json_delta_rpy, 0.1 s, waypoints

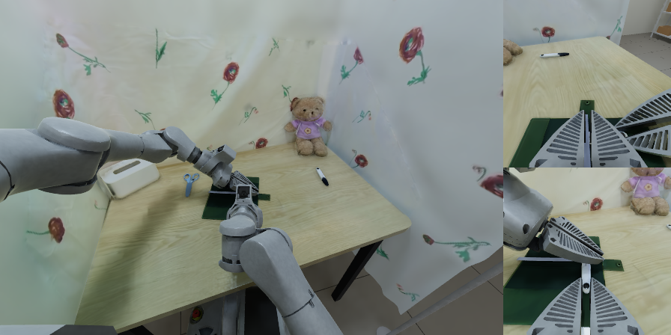R 362 35 21, 79 -5 -62, -5 -100 1, 13. L 422 11 32, -7 -78 -62, -100 9 0, 8. Base. Camera -112 24 578, 78 -1 -63, -1 -100 -1

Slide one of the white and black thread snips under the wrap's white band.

{"right": {"position": {"x": 6.7, "y": 0.0, "z": 0.1}, "rotation": {"roll": 0.0, "pitch": 0.0, "yaw": -0.4}, "grip": 0.00}, "left": {"position": {"x": 0.6, "y": -0.7, "z": 1.9}, "rotation": {"roll": -0.4, "pitch": -0.4, "yaw": -0.4}, "grip": 0.00}, "base": {"forward": 0.4, "left": -0.2, "turn_left": 0.0}}
